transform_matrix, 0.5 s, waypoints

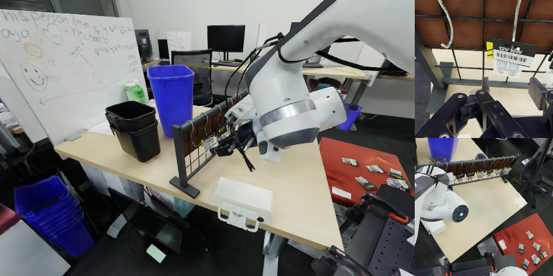R 571 210 129, 74 26 -61, 34 -94 1, 52. Camera 229 513 460, 67 -51 -54, -61 -79 -1
matrix: 0.575 0.338 0.745 0.571 0.211 -0.941 0.264 0.210 0.790 0.005 -0.613 0.129; gripper: 0.052

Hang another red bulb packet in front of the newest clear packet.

matrix: 0.586 0.337 0.737 0.544 0.212 -0.942 0.262 0.197 0.782 0.003 -0.624 0.153; gripper: 0.058
